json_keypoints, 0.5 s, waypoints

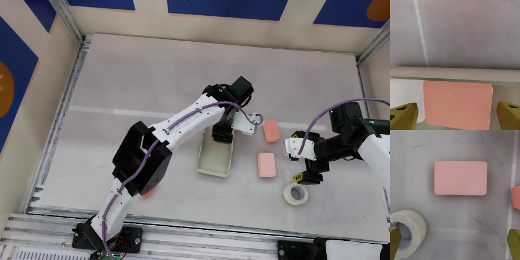R 257 -234 103, -3 41 -91, 100 4 -1, 92. L 375 -36 48, 14 -22 -97, -98 12 -16, 71. Camera 40 59 802, 38 2 -92, 8 -100 1
{"right": {"points": [260.1, -282.4, 212.9, 201.2, -236.1, 103.8, 312.6, -231.3, 102.7]}, "left": {"points": [358.6, -9.2, 163.5, 330.4, -30.9, 40.3, 419.2, -41.5, 55.2]}}

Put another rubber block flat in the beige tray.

{"right": {"points": [262.4, -275.5, 206.7, 203.7, -229.4, 97.4, 315.1, -224.5, 96.5]}, "left": {"points": [359.5, -9.8, 198.7, 332.6, -32.2, 75.6, 419.7, -41.7, 90.4]}}
